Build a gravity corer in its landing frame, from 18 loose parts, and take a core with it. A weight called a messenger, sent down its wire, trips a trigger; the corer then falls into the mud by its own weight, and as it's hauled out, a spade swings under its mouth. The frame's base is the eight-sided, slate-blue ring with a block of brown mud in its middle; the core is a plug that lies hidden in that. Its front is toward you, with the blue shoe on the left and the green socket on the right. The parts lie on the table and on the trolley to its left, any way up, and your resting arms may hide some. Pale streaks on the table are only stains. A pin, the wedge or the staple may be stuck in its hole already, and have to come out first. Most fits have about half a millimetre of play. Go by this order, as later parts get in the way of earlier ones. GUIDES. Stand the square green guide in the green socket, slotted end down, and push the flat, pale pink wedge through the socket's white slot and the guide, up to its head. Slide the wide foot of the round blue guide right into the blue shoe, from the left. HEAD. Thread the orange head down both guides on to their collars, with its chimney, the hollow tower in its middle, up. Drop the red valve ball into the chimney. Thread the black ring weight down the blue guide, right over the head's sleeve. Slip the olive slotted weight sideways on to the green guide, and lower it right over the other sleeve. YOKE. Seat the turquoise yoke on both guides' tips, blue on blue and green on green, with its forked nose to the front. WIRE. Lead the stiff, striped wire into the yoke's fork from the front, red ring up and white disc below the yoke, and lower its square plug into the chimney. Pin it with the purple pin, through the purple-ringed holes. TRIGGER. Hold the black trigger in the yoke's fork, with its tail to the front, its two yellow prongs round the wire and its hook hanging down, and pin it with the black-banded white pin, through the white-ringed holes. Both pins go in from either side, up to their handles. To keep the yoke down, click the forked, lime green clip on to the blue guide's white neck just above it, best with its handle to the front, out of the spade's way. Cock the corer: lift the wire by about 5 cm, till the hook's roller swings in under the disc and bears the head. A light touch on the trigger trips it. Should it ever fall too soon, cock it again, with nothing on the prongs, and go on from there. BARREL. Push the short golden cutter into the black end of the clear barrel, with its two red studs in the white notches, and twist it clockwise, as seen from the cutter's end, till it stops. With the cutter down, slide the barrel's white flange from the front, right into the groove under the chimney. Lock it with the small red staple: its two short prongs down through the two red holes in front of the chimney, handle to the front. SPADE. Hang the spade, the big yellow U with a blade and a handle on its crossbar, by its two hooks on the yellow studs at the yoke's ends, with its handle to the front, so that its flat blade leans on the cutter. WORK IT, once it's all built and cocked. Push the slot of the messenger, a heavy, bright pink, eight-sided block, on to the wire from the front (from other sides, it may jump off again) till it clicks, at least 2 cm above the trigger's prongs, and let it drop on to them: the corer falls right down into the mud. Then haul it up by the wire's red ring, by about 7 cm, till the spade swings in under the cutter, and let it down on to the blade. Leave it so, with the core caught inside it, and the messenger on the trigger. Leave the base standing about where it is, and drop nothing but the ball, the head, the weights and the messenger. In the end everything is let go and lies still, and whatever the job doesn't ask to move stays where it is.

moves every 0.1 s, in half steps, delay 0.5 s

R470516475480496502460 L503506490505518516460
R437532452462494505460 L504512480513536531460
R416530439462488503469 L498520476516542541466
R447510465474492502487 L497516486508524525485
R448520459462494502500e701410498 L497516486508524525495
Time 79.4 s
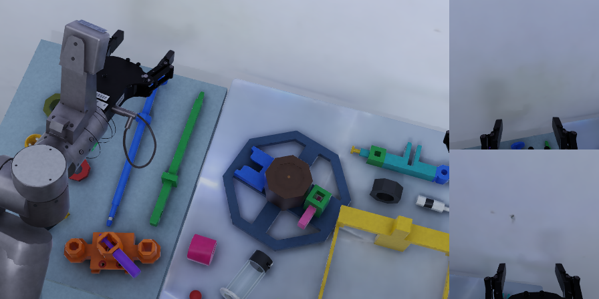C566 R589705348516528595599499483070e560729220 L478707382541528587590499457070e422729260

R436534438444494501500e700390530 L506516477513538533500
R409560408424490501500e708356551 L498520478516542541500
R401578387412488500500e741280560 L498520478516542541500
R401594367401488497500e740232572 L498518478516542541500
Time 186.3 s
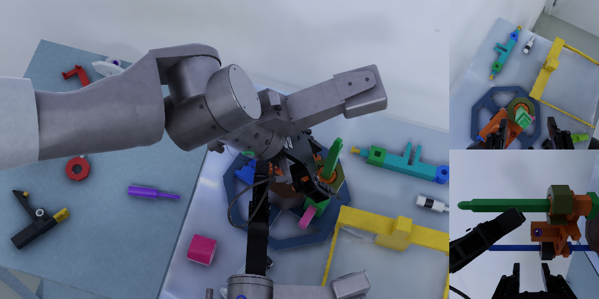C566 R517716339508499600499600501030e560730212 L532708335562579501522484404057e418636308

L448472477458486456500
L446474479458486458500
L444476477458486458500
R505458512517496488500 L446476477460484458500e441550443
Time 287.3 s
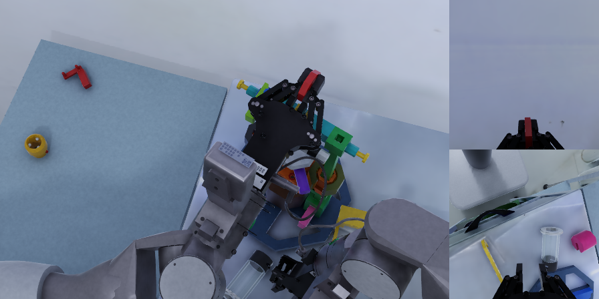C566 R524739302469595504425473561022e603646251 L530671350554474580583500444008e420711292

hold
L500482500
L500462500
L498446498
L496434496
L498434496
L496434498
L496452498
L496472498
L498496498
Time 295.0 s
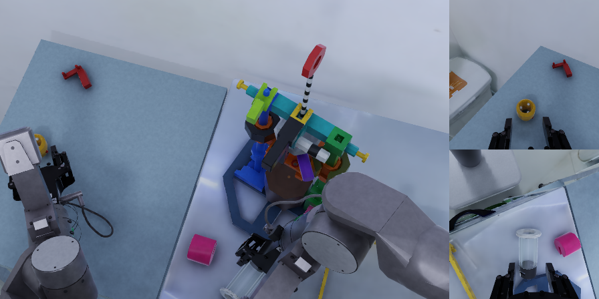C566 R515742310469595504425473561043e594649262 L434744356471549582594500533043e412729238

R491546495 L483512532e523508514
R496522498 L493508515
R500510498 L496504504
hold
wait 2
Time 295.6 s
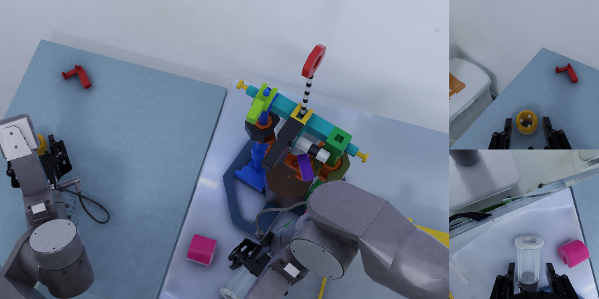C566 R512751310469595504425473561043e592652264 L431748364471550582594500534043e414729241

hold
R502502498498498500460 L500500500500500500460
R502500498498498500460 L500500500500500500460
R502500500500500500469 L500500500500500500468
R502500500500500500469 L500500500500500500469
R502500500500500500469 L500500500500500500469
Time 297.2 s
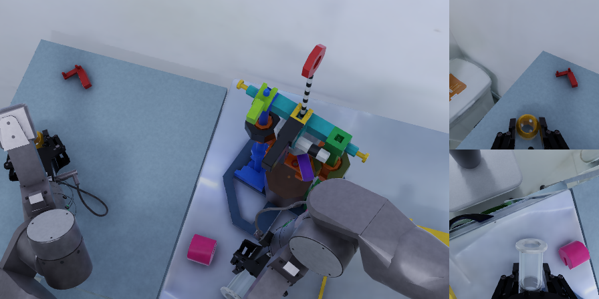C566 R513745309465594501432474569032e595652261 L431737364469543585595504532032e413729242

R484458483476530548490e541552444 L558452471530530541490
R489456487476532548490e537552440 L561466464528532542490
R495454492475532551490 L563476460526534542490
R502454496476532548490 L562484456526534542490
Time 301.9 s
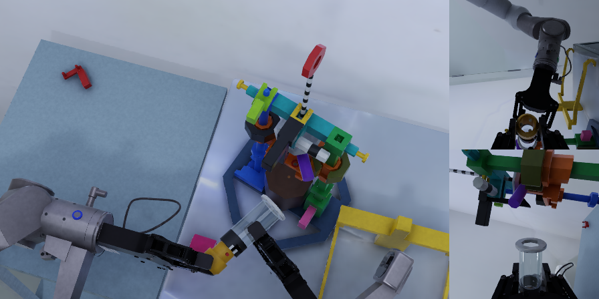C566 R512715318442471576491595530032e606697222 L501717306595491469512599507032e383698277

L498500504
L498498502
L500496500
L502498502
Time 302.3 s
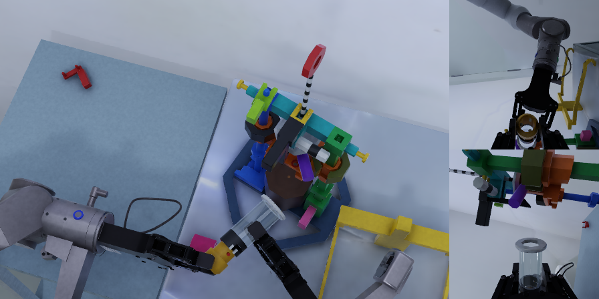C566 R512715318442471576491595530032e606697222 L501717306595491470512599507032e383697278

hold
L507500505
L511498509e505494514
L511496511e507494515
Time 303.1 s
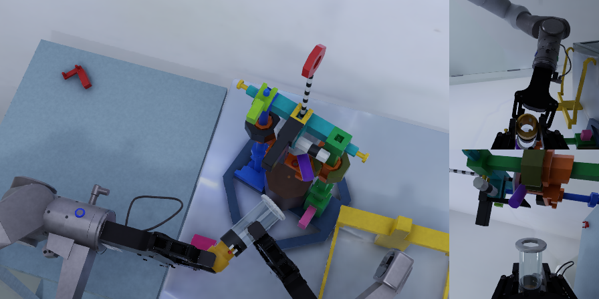C566 R512715318442471576491595530032e606697222 L502717307595491470512599507032e384697279

hold
hold
hold
hold
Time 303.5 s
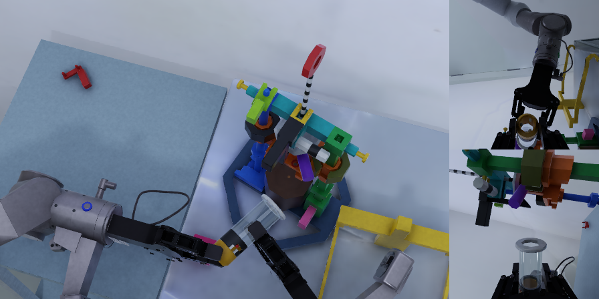C566 R513715319442471576491595530032e606697222 L504717309595491469512599507032e385697281

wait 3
L502498502513498509490
L500500502524496520490
R496498496 L498496502528494523490
R496498496 L498496502528494522490
R498498498 L498496502528496523490
L498494502528496523490
L498494504530494523490
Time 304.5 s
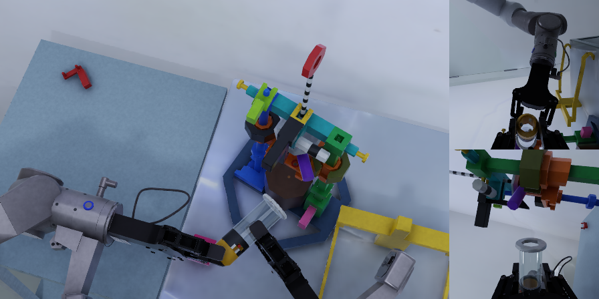C566 R513715319442471576492595529032e606697222 L504717309595500470505599515032e384695281

L500494504528494522490
L498494504528496522490
L498494504530496523490
L498494504530494523490
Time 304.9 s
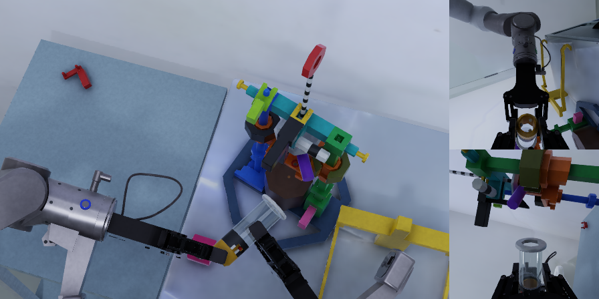C566 R513715319442471576492595529032e606697222 L504717309594521475487594533032e379688280

L500494504528494522490
L500494504528494522490
L501494506530494523490
L499494506519496512490
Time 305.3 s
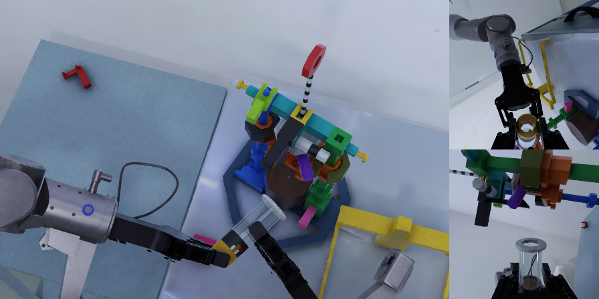C566 R513715318442471576492595530032e606697222 L504718309589543485469580551032e376683280

L500494504506500503490
L501496506
L501496506
L501496506
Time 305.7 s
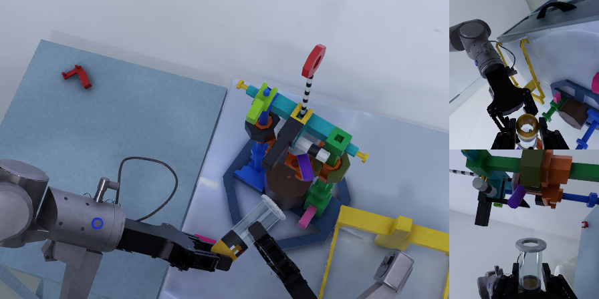C566 R512715318442471576491595530032e606697222 L504718309581558497456564563032e375680280

L501498506
L500498504
L500498504
L500498504
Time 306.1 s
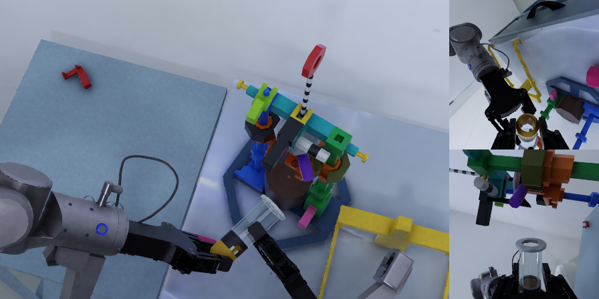C566 R512715318442471576491595530032e606697222 L504717309581559497456563564032e376680281

L500498504
R502502498 L498496504502498500514
R502504498498502502490 L498496504502498500512
R502504498 L498496502502498500510
L495506492
R502494500 L473490492
R502494500 L451474494
R502496502e495512486 L447486533490490497500
Re495514484 L454506571483480492500
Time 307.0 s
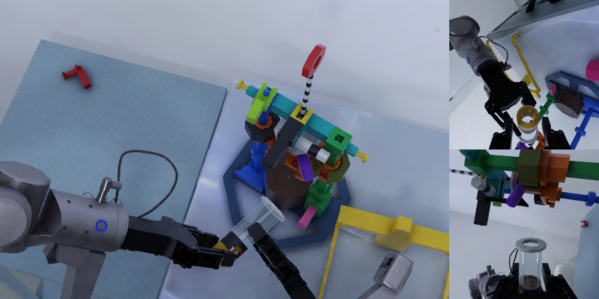C566 R512716318442472577491595528032e606697222 L504716311581558500455562564043e375678280

R501506514502516480490 L465528596477474490500
R496514526502530458490 L475536599475472488500
R490506527504532451490 L483540598475472486500
R490502525504532453490 L483542596475472486500
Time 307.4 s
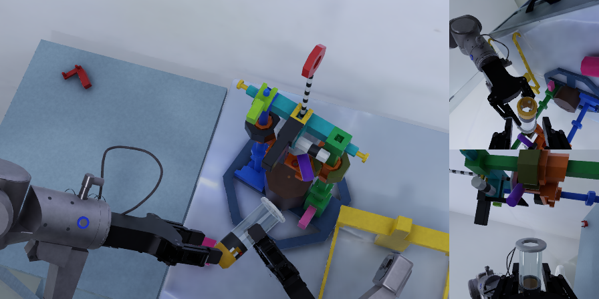C566 R512715318442471576491595529032e605697222 L498711313582557501455564562043e372675277

R494502523504534453490 L483542596475472486500
R494502521504534453490 L484540592475474488500
R494502521504532453490e468524543 L487534574479480490500
R496502520504532451490e457538532 L489528557485484491500
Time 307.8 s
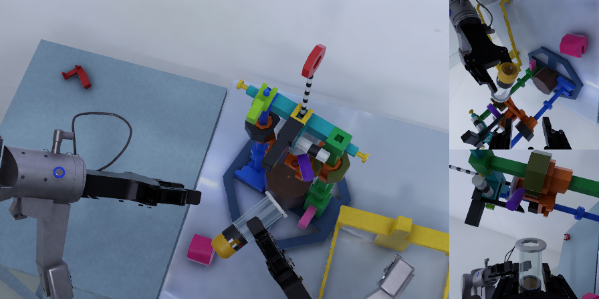C566 R513719323453486587525593528032e604698225 L492716337587548512451578540043e373677278

R504506518504538451490 L496520524491492495500
R506508518504540451490 L500512502
R505508514502538452490 L503510490
R507508513502536454490 L503510490
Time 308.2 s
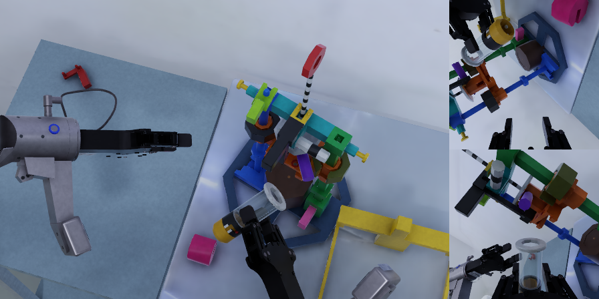C566 R513721327473498596562576519032e599701234 L489721355588543521453586520043e377683281

R511508511504538453490e424568485 L503510490
R513510509504538451490e408590442 L501510488
R522522502500542454490 L501506490
R528528497498544454490 L501504494
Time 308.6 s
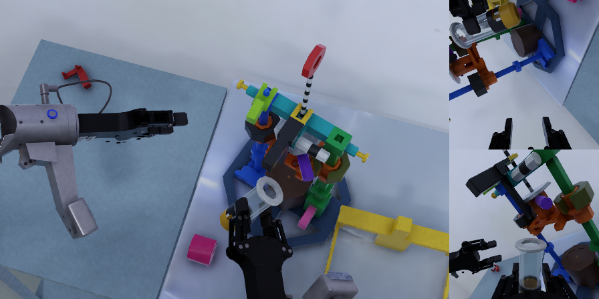C566 R514724330499501600588548501032e588710238 L488722358588542523454587517043e378684282

R533520505499536464490e419548447
R541518514498528474490
R537510511499518486490
R522502502500510496490e487508487
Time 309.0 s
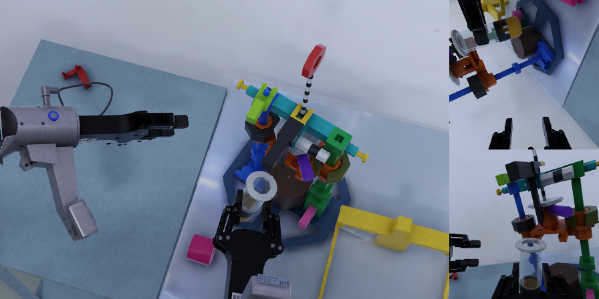C566 R515724332522493597597514479032e573720234 L489723357588542522454587517043e378684282

R514498499500506498490e489506485
R514502497500506500490
R514500497
R516500497
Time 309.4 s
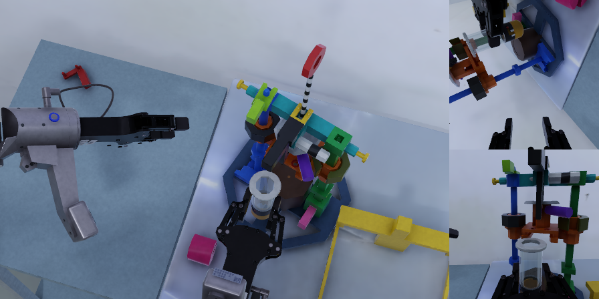C566 R519727334533489594594499467032e563727229 L489723357588542522454587517043e378684282

R510502499
R506502499
hold
hold
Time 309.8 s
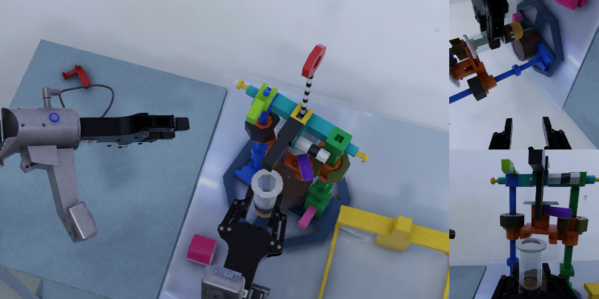C566 R520726334534489593594499465032e562727228 L489723357588542522454587517043e378684282

hold
hold
R503500506498502500490
R505500512498504500490
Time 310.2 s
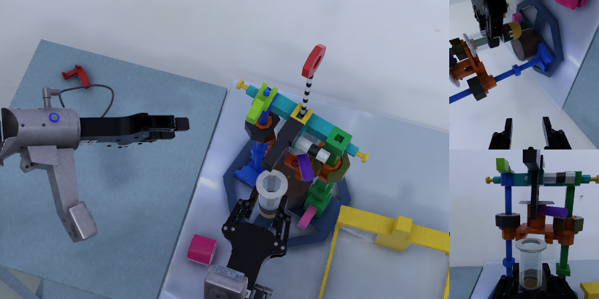C566 R521726334535489593593499464032e562727228 L489723357588542522454587517043e378684282

R503498510e472512478
R505498510e471514471
R511508507
R509504505
R505498506e478508478
R503496508e471510473
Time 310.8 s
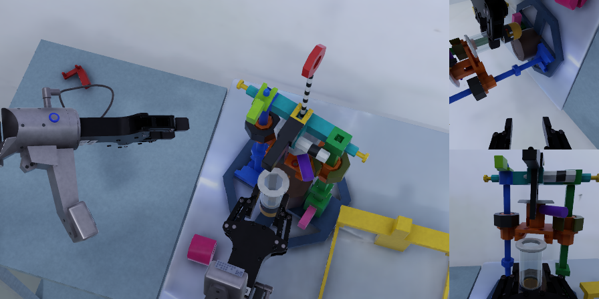C566 R521725335536488592593498463032e560728227 L489723357588542522454587517043e378684282

R509502507
R509502509
R509500511e483504490
R507498513e479504488
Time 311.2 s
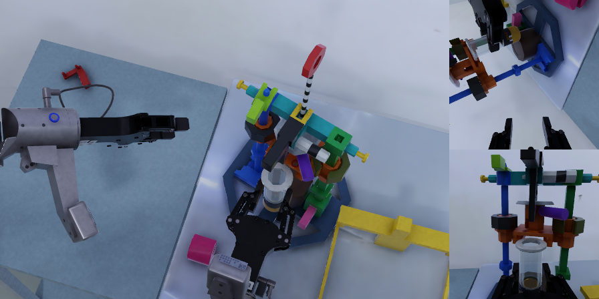C566 R522726337537489592593498463032e557729223 L489723357588542522454587517043e378684282

R509502511
R509502511
R507500511
R509500513
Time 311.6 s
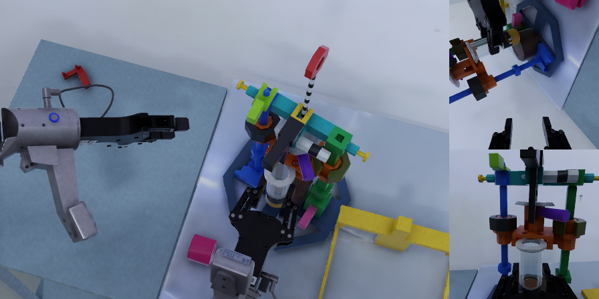C566 R524726339537489592593498463032e554730220 L489723357588542522454587517043e378684282

R509500513e490502499
R509500513e488502499
R509502511
R507500513
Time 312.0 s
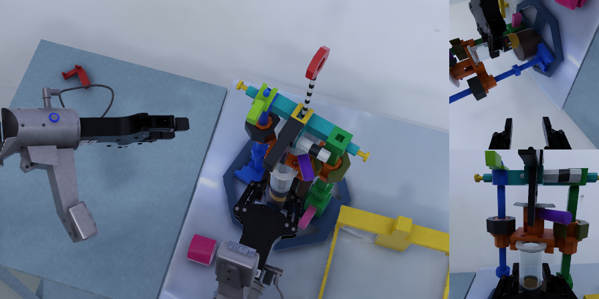C566 R525726341537490592593499462032e552731219 L489723357588542522454587517043e378684282

R509500515
R509500515
R509500513
R507500511
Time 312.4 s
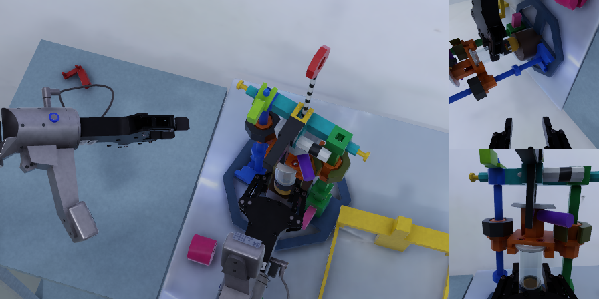C566 R527726343537489592593499462032e551731220 L489723357588542522454587517043e378684282

R505500506
hold
hold
hold
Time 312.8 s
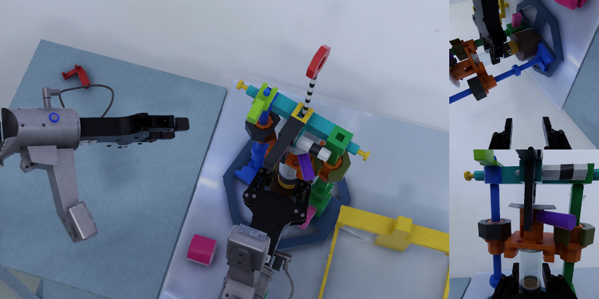C566 R528726346537489592593499462032e551730221 L489723357588542522454587517043e378684282

R503500506
R505500508
R505500506
R504500504
R504500504
R504500504
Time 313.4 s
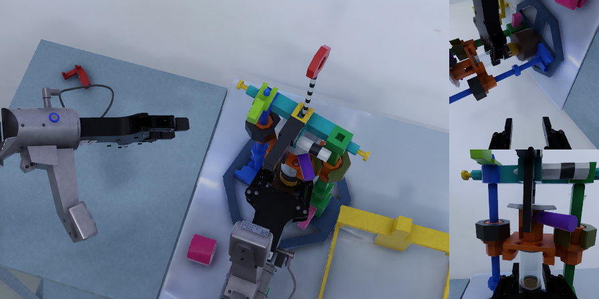C566 R529726346537490592593499463032e551730221 L489723357588542522454587517043e378684282

R504500504
R504500504
R504500504
R504500504
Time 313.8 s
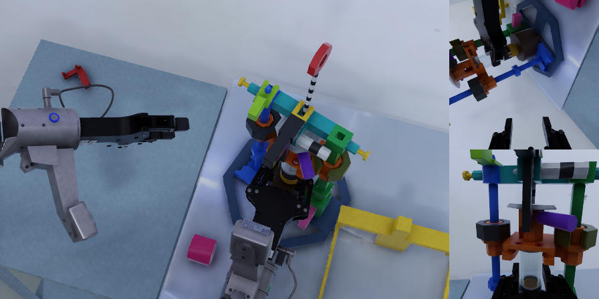C566 R529726347537489592593499463032e551730222 L489723357588542522454587517043e378684282

R504500504498502500514 L500500500500500500481
R504500504498502500508 L500500500500500500481
R504500502500502500506 L500500500500500500487
hold
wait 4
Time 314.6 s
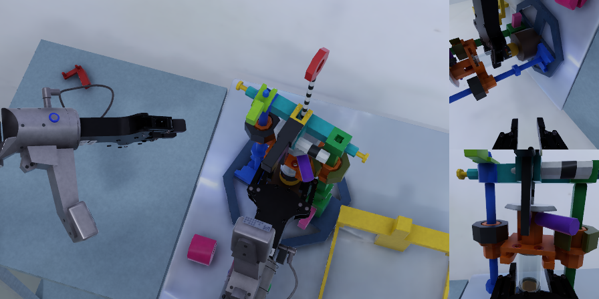C566 R530726347538490592592499462039e551730222 L489723357588542522454587517024e378684282

hold
R487504473 L472512523494492517500
R477506444 L446526543487482533500
R465506429497480510500 L431524561488476541500
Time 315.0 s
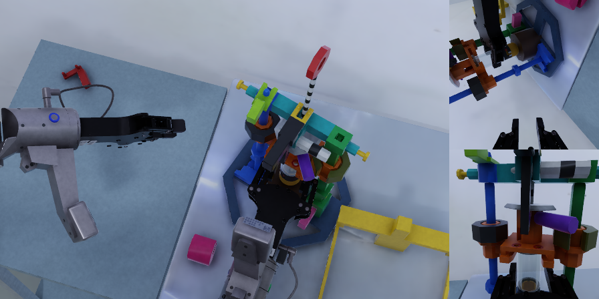C566 R529726346538489592592499461039e552730220 L488724357587544522452586515024e378684283

R463500429496462518500 L431524563486476543500
R477488442496452522500 L432522565486476541500
R482484455496446524500 L436520564486476541500
R491478465498446524500e597464443 L436524564486476541500
R493478467498448524500e592456453 L440522564486478541500
R493478467496448524500 L438524564486476541500
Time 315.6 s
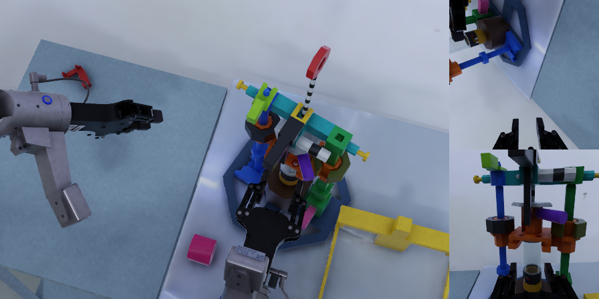C566 R523726336526492596596505474039e558730213 L475731366568568527430571498024e380682285

R491476467498448522500 L438522564486476541500
R491474469500448522500 L447520555487480535500
R491476471498448522500 L456516548491482531500
R493476472498448522500 L477508528495490516500e535472527
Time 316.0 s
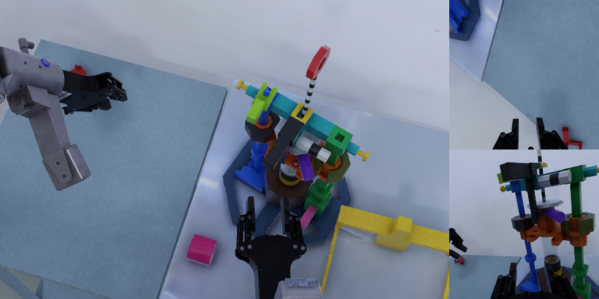C566 R517722327482497598595526518039e579722201 L458738379534590526412540476024e389680295

R494478474500448522500 L499500510e509470513
R494480474498448522500 L497496506
R494480476498448522500 L496496504
R494478476498448524500e496508539 L500496502
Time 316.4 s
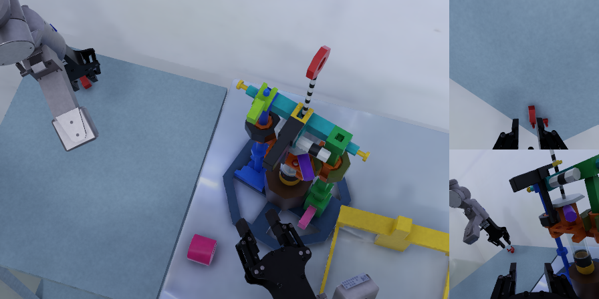C566 R513718321450493586577542548039e591714199 L447743388509597522409517462024e398679303

R492478479498448524500e484518548 Le498476504
R497486492499472514500 Le498476504
R505494508 L492498505
hold
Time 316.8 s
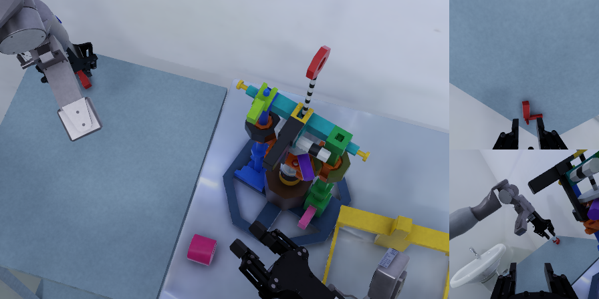C566 R510714314422482561544554572039e597710204 L447743390507598521409515461024e401675305

L502502498
L504502498
hold
hold
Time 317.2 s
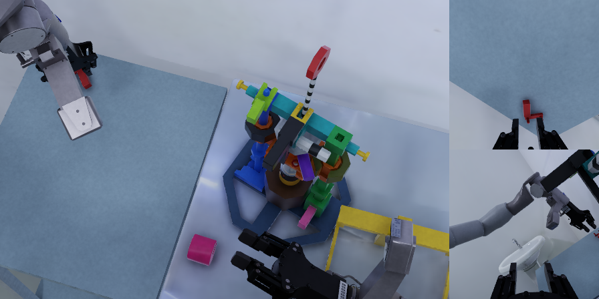C566 R509711311413474542521558579039e596711209 L447743390507597522409515460024e401673306

hold
hold
hold
L503530508500498500500
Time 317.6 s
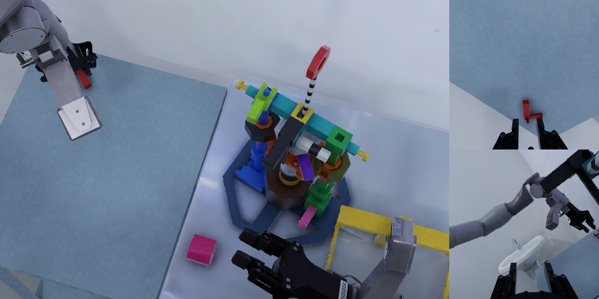C566 R509711311413474542521558579039e596711209 L447743390507597521409515461024e401673306

L505560514500496502500
L505564508
L504548504
L502522502
L502510498
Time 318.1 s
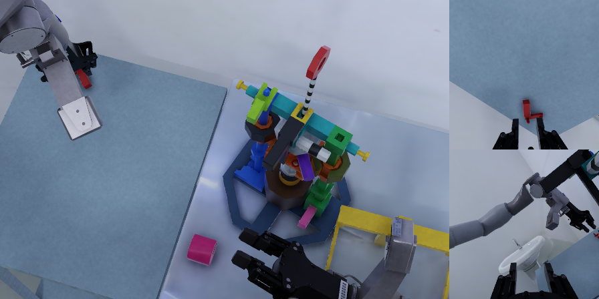C566 R509711311413474542521558579039e596711209 L447746392507597523410516460024e402674306

L504504498
L504504498
L504504498e498492500
L502502498e498492500
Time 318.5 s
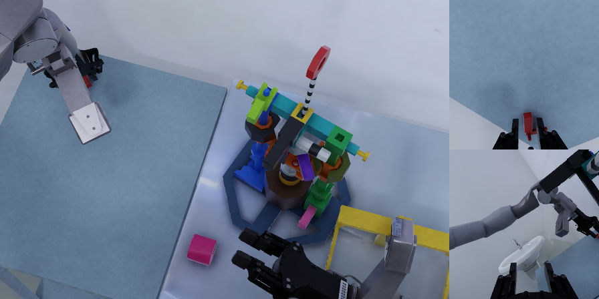C566 R509711311413474542521558579039e596711209 L447753393506597522410515459024e405676307

hold
hold
hold
hold
R500500500500500502478 L500504500500500500476
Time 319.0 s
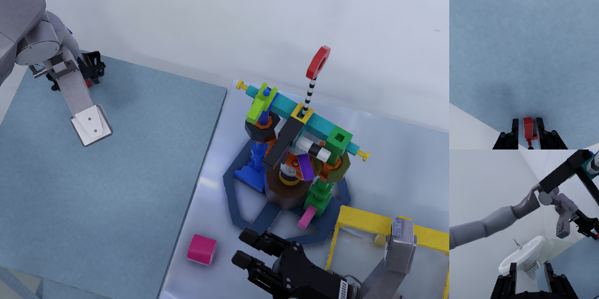C566 R509711311413474542521558579039e596711209 L448754392506597522410515459024e405676307

R502500498500502502478 L500504500502500500476
R502500500500502502486 L500504500500500500486
L500504498500500500489
L500504500500500500489
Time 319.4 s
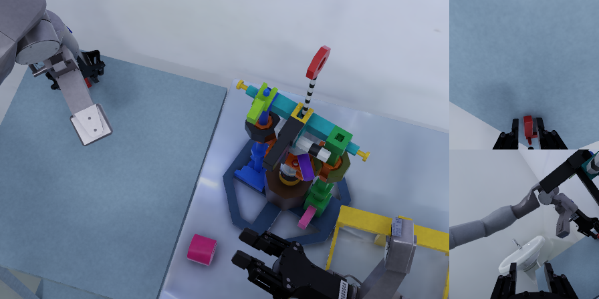C566 R509711311413474542521558579035e596711209 L448754392506597522410515459019e405675307

L500504500500500500489
L498496496
L497490492498498502490e494482501
L498490496e496482502
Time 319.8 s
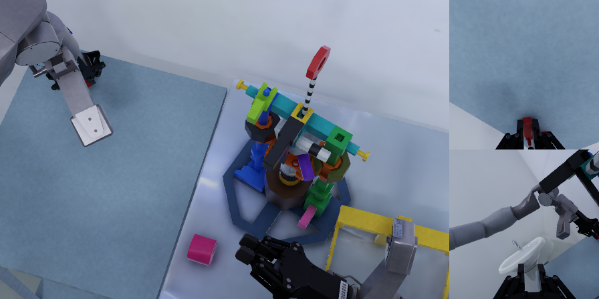C566 R509711311414473543521558579018e596711209 L448754393506597522410515459011e405675307

L494492503
L498476502
L500456502
L518440480500500482490
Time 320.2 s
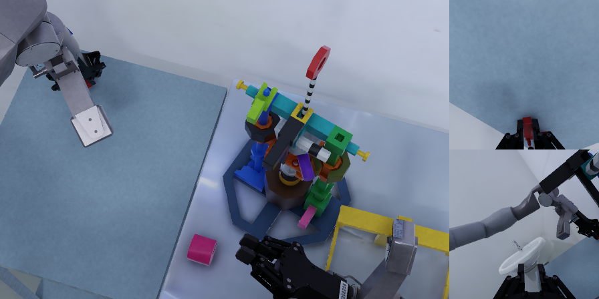C566 R509711311414473543521558579018e596711209 L448754391506598521410515458011e405675307

L534438455499498466490
L540444434496496456490
L551450421496496452490e419488445
L551454417495494450490e422490439
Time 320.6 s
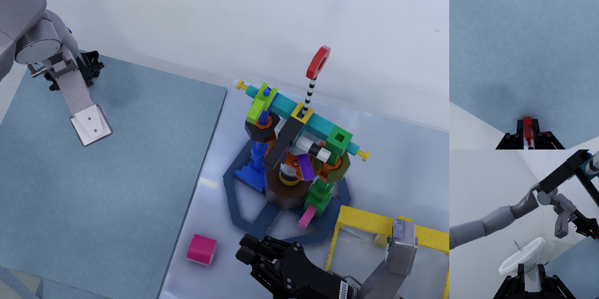C566 R509711311414473543521558579018e596711209 L448750391504598521410513458011e402672306

L548456415493496450490
L548456415493496450490
L548456415493494450490
L548456413493494450490
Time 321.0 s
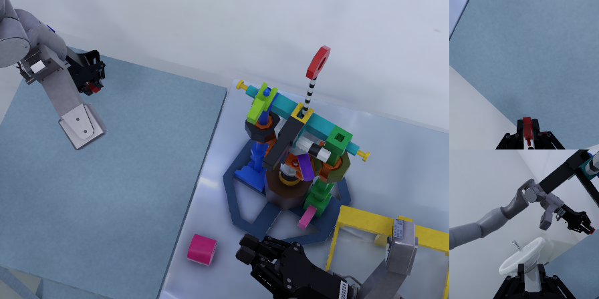C566 R509711311414473543521558579018e596711209 L458738379533592519419538455011e390670299

L548458413493496450490
L550458411493496450490
L550460411493496450490
L550464407491496451490
